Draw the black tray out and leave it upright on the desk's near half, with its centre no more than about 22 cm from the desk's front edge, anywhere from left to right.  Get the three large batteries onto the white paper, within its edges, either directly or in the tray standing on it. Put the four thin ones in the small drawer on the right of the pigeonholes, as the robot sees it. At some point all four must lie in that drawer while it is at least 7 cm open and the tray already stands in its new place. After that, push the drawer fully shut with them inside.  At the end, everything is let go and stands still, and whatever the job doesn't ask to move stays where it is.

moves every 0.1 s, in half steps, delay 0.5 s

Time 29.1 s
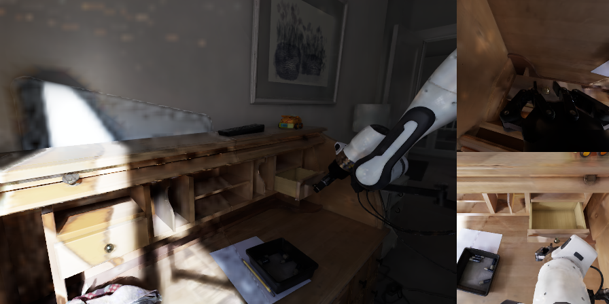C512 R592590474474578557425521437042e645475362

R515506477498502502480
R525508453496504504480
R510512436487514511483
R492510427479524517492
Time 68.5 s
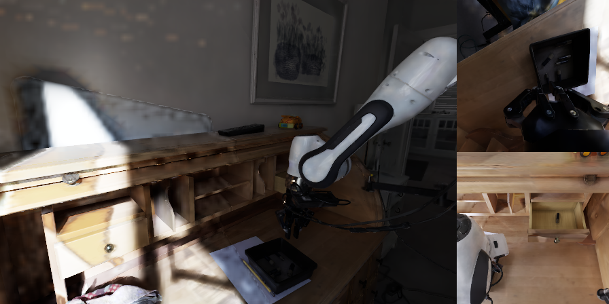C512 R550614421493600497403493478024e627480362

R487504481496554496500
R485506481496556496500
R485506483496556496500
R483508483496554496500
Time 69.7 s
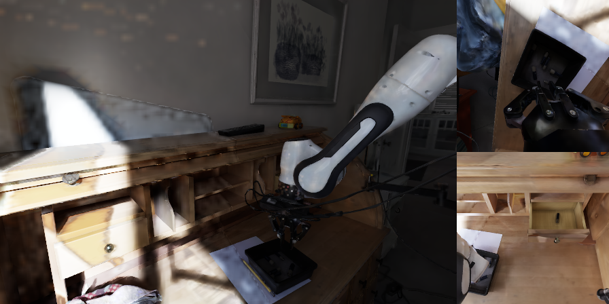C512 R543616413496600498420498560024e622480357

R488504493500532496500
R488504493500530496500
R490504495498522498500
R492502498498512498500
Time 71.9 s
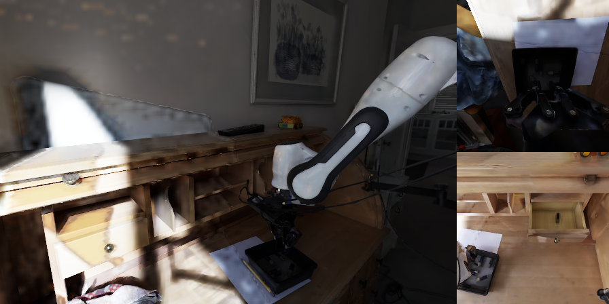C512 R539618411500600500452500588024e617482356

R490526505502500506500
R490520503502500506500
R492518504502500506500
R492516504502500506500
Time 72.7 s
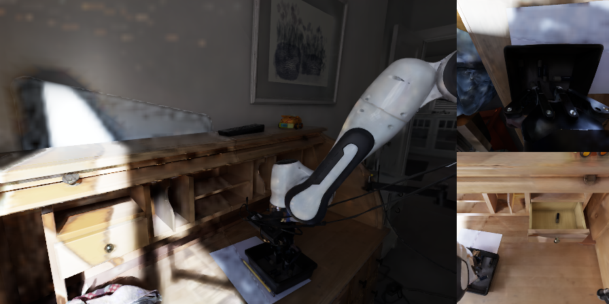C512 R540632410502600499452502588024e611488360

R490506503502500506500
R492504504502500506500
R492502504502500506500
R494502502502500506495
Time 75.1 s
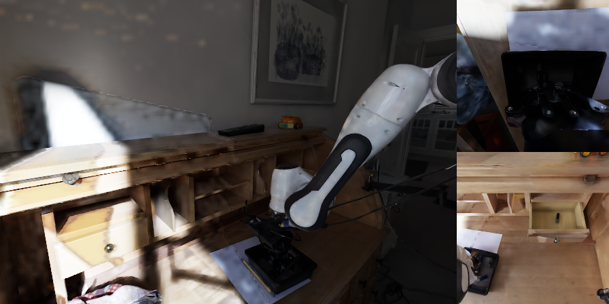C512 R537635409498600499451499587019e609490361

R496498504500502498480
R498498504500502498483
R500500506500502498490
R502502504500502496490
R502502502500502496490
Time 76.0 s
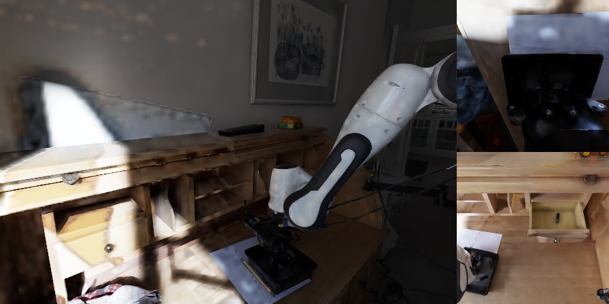C512 R536634409498600500451499587010e609490360

R504486502
R504468500
R506426500
R508388498
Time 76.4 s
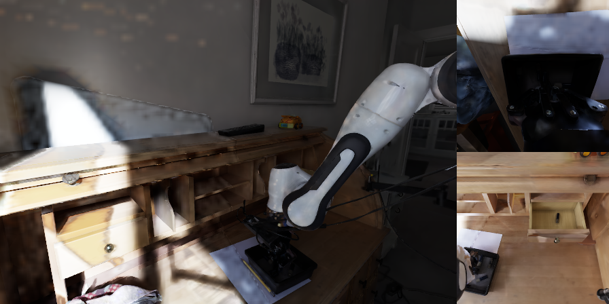C512 R536634409499600499452500588010e608490360

R523360491
R537350486
R539388482
R537434482
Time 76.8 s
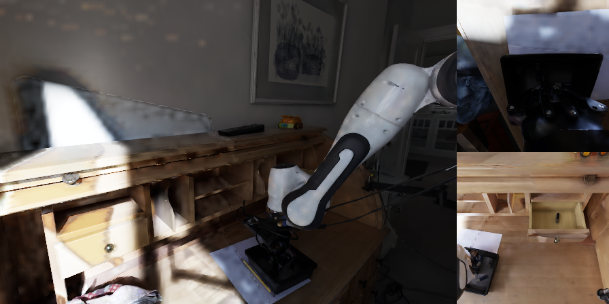C512 R536634409499600499452500588010e609490360

R531474484
R525496487
R521502489
R516498493
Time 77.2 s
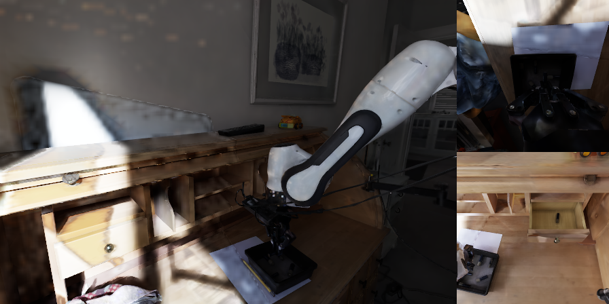C512 R535617410499600499453500588010e615483356

R512494497
R506490498
R502492500
R500494502
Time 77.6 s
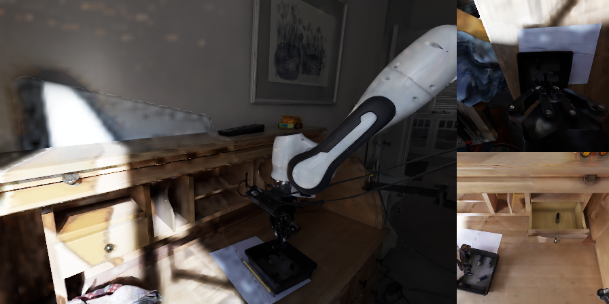C512 R538611409499600499453501588010e620479353

hold
hold
R498504502
R498504502
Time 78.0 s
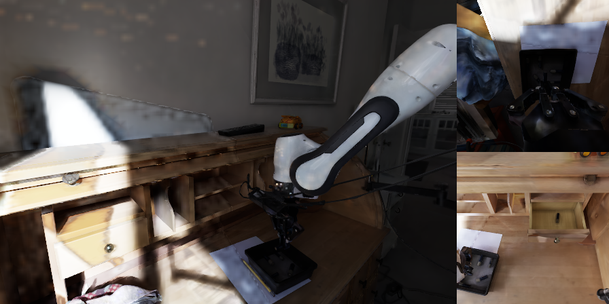C512 R540611408500600499452501588010e621479352

R498504502
R498502502
R498502502
R498502502
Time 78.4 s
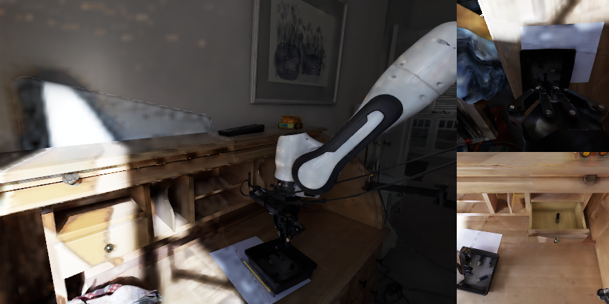C512 R540610408499600500452500588010e622478352

R498502502
R503488514502490504490
R510472529504482506490
R523446549508466508490
R535424562509456511490
R542408569511450513490
R546402567513448513490
R547406563515448511490
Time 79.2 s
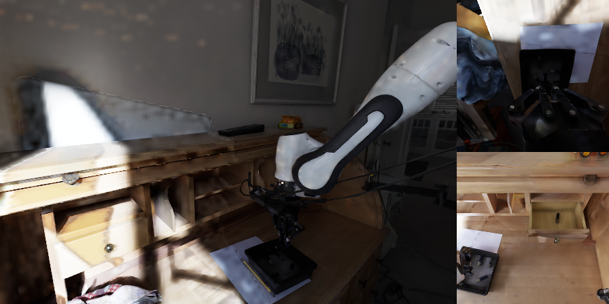C512 R540610408498600500451499587010e622478352

R547410561515446511490
R545416561518446509490
R545420563518446507490
R546426567520448505490
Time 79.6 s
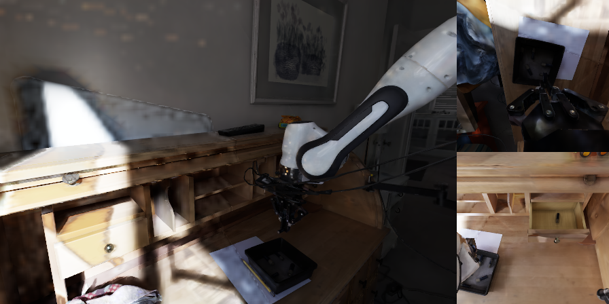C512 R543601419493600505435492575010e628476351

R544430569520448505490
R542436569520452503490
R540442566520454501490
R531454552516462501490
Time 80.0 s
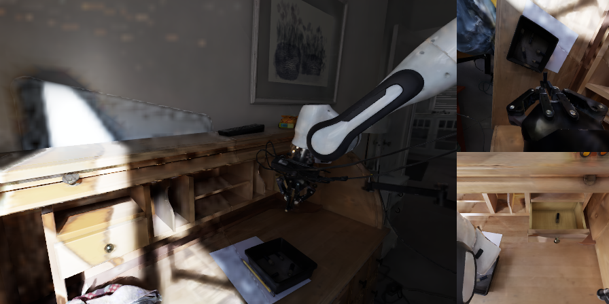C512 R549589429487599511420483557010e635472348

R527456554516464501490
R527456560518462499490
R523460555516468499490
R527460562516466499490
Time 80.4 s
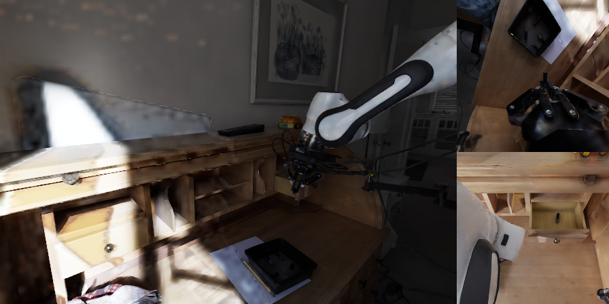C512 R556578441483597519408477533010e640471347

R528460568518464497490
R523466557516468497490
R524470565518466495490
R526476572520464493490
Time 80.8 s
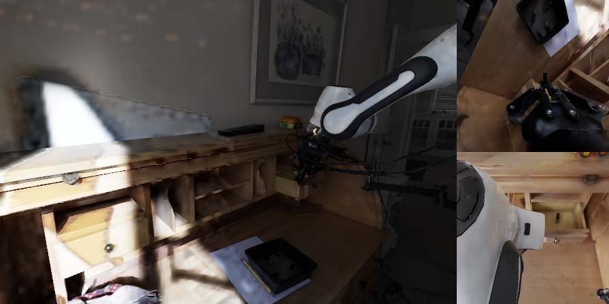C512 R563572451480594526404476511010e643470346

R519482561516470495490
R522494571519470491490
R523502581521466489490
R518506571519470491490
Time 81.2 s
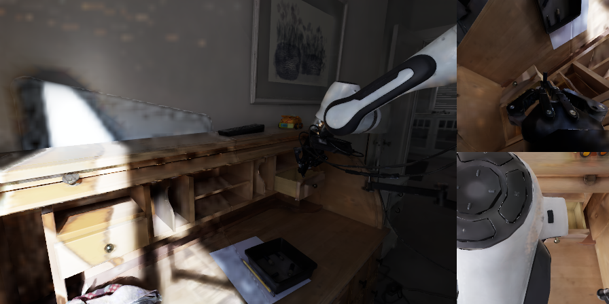C512 R568567460477592532403478494010e644470347

R522516579519470489490
R521520585521468487490
R516518577519472489490
R508538577517478491490
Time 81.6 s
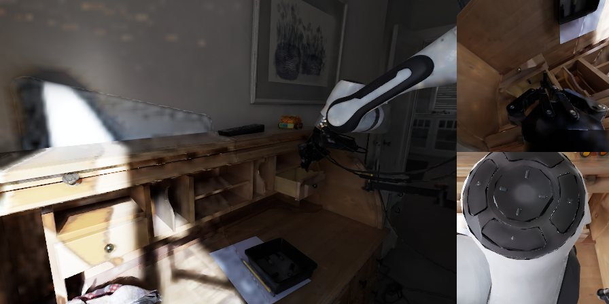C512 R573564467476590537404483479010e645470348

R498554574514480493490
R491548560508484494490
R483554551504490496490
R477552545502494500490
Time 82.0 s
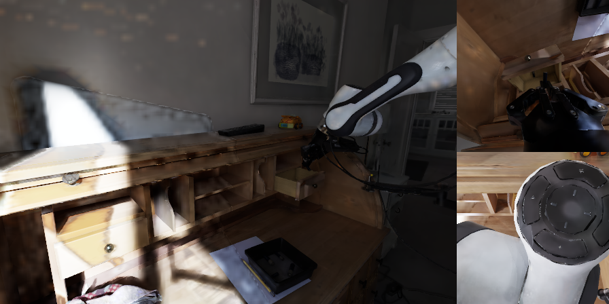C512 R578566478475587543408493462010e642472353

R474548539
R476540535
R478534531
R482528529
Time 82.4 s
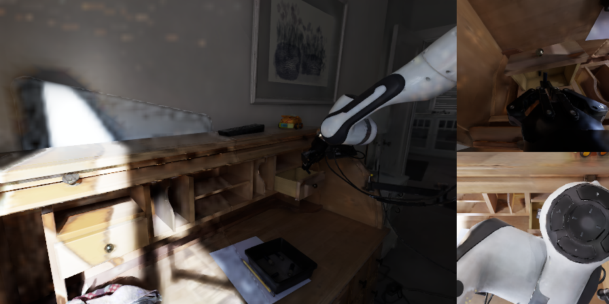C512 R581572486476585547411500454009e638475359

R483524525
R485522523
R485520523
R485520521
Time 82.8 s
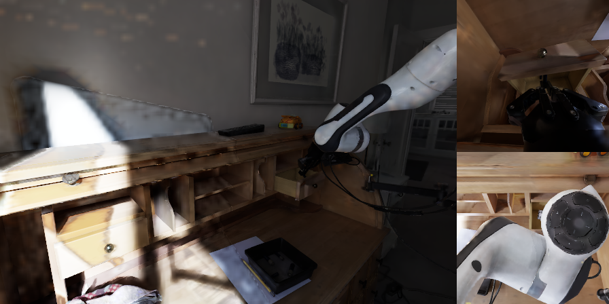C512 R579579489476585547411500454009e635478364

R485520521
R487518519
R487512517
R489506515
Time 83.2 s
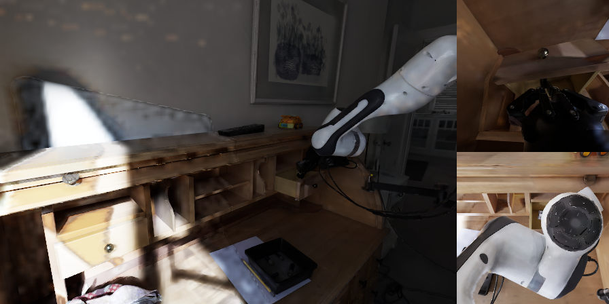C512 R578583491476585547411501453009e633480366

R489502513
R489502513
R489502511502496502517
R493504512502498502517
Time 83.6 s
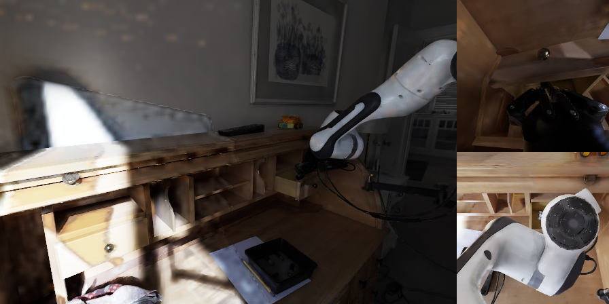C512 R577585492476585547412501453009e632482368

R496504508500498500516
R498502504500500500508
hold
hold
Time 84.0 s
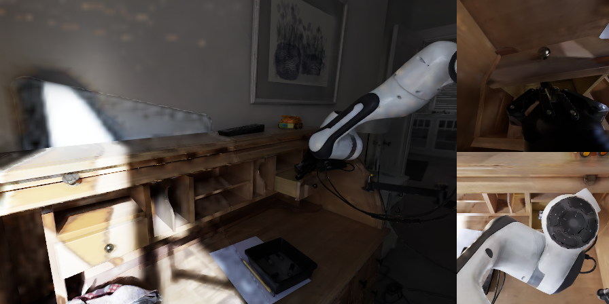C512 R576586493475585547412500453010e632482369

hold
hold
hold
hold
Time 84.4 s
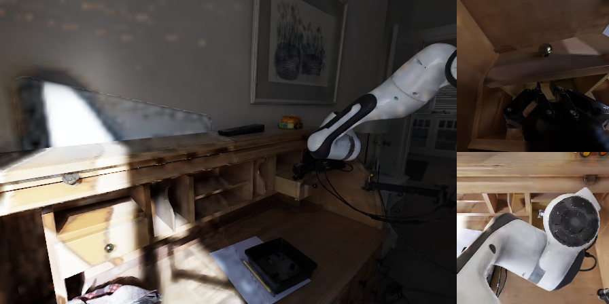C512 R576586494475584547412500452026e631483370

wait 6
R509476486
R517454475
R526426457
R536406438496502500500
R525412415488510503500
R512426399482516507500
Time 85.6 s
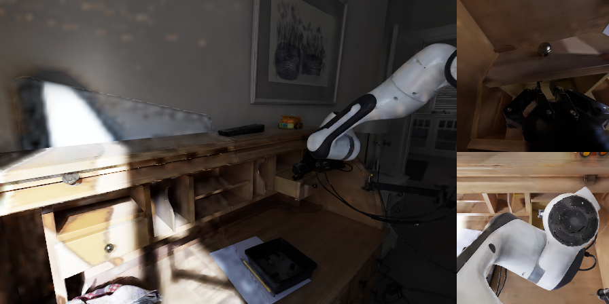C512 R575586494474584547412500452026e632483370

R503450404482518507500
R492472401477522509500
R485488403475528509500
R489496419478526507500
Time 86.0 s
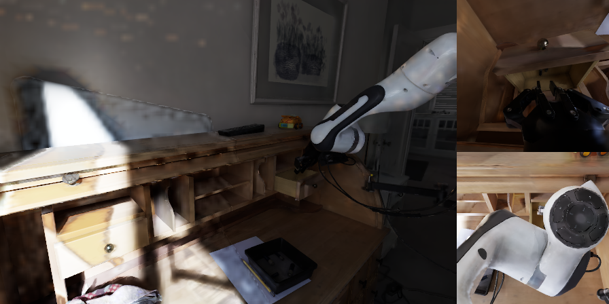C512 R577576492474583548412499453026e635479365

R485502417478528507500
R485506413475532509500
R490506425480528505500
R488514421478530505500
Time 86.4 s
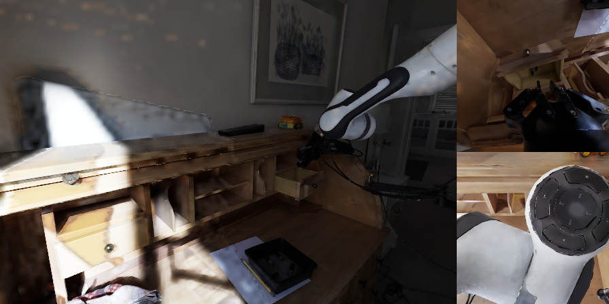C512 R574567479472586543408490461026e640473355

R487520417478532505500
R490520427480528503500
R488528423480528503500
R489534419478532503500
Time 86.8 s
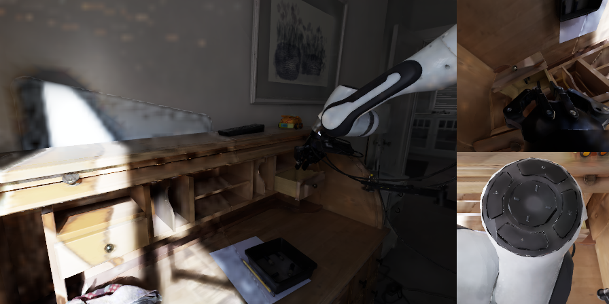C512 R570567469473589538405482473026e642471351

R490532427480530501500
R488534423480530501500
R484536421480532499500
R488534429482530499500
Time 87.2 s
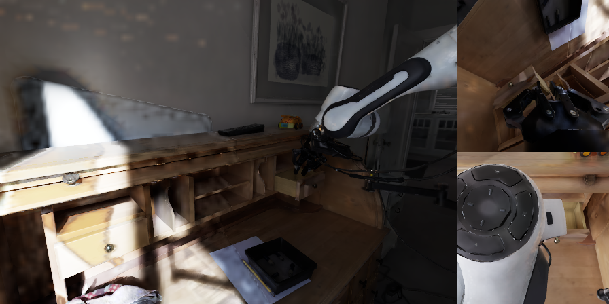C512 R565570458474591531404475491026e643470347

R486538427482532497500
R484542425482534497500
R486538433482532497500
R480544435482532495500
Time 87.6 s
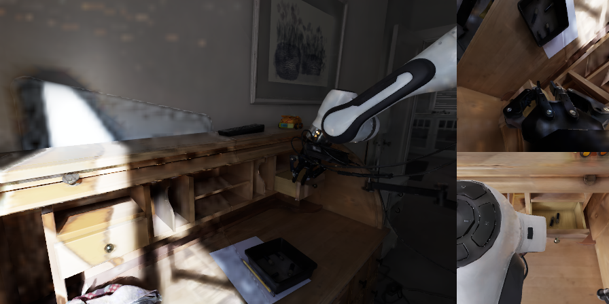C512 R561574449475593526404473506026e643470346

R476550437482534495500
R477548445484532493500
R473556444484534493500
R469560446484536491500
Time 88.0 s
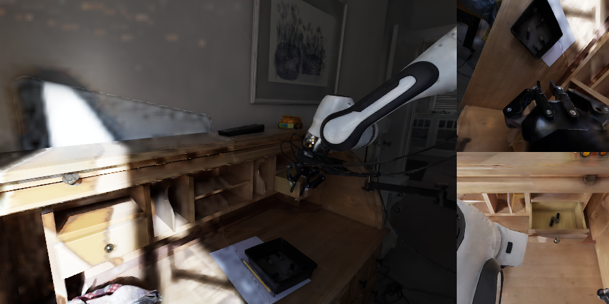C512 R556581437477595519407473525026e642470345

R473558452486532491500
R467560452487534489500
R463562454487536489500
R464558462487534489500
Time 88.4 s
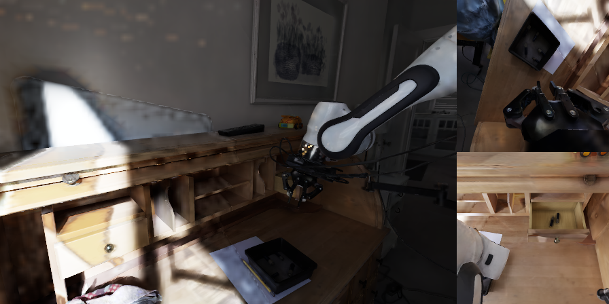C512 R552586429479597514411475539026e640470345

R458560462489534487500
R456562461489536487500
R458558466489534487500
R460558466491534485500
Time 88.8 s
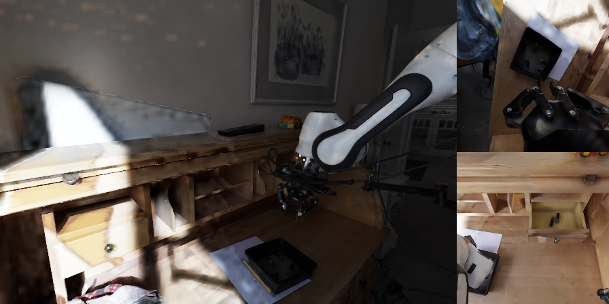C512 R546595419483598509420481557026e635472347

R464554472493532486500
R465548476495528488500
R471542480495524488500
R481530489497518490500
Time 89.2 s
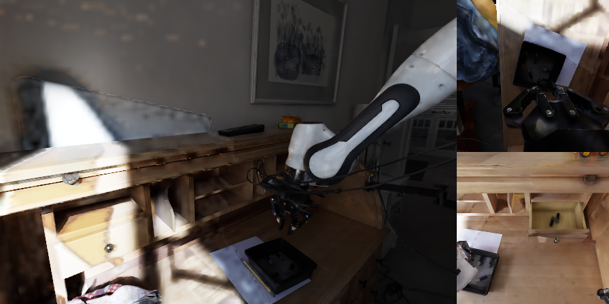C512 R540603411488599505430488570026e628475349

R484526493499516490500
R486520495498514492500
R488518495498512492500
R490518495498512492500
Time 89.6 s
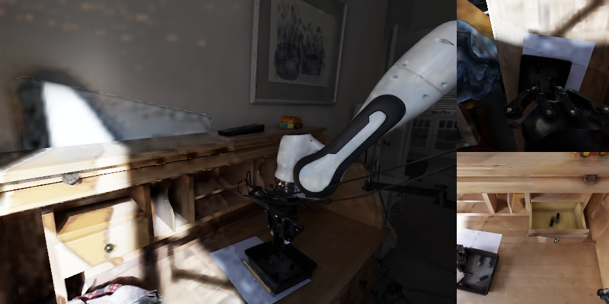C512 R535610405492600502440494580026e621478350

R490518495498512492500
R490518493498512492500
R490518493498510492500
R494514498500508492500
